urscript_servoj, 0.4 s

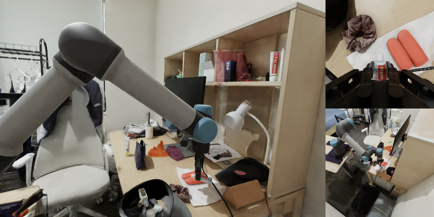R joints -194 -48 82 -123 -90 -142, 717 -36 77, -1 1 -100, 78 62 0, 27. Camera 223 -483 451, 55 83 -14, 84 -55 3
servoj([-3.3809, -0.8430, 1.4353, -2.1506, -1.5681, -2.4822])
rq_move(175)

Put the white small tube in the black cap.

servoj([-3.3815, -0.8532, 1.4326, -2.1468, -1.5681, -2.4834])
rq_move(255)
